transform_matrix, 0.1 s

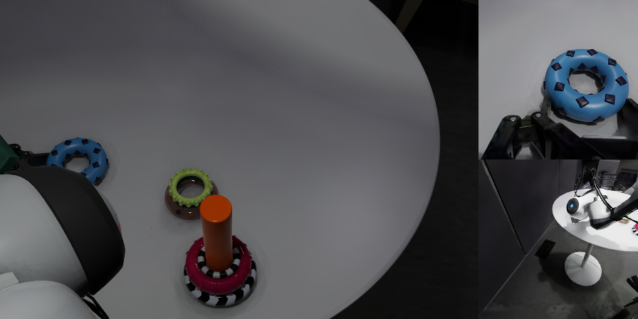R 710 38 8, 29 -77 -57, -94 -35 0, 83. Camera 11 -14 950, 55 -19 -81, -33 -94 0
matrix: 0.203 -0.935 0.290 0.710 -0.535 -0.354 -0.767 0.038 0.820 0.001 -0.572 0.008; gripper: 0.083

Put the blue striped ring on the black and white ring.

matrix: 0.206 -0.937 0.283 0.709 -0.533 -0.350 -0.770 0.036 0.820 0.008 -0.572 0.007; gripper: 0.074
